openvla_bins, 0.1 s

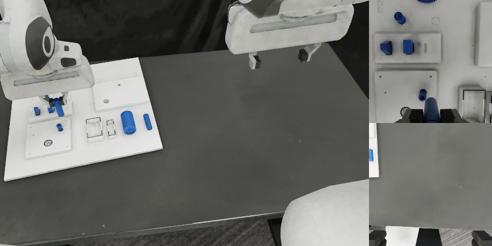R 170 -115 609, 2 65 76, 98 -16 11, 78. L -315 -53 844, 1 72 70, 97 -18 17, 16. Camera 700, 0 -66 -75

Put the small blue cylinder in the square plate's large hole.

128 128 128 128 128 128 255 123 133 126 128 129 128 38
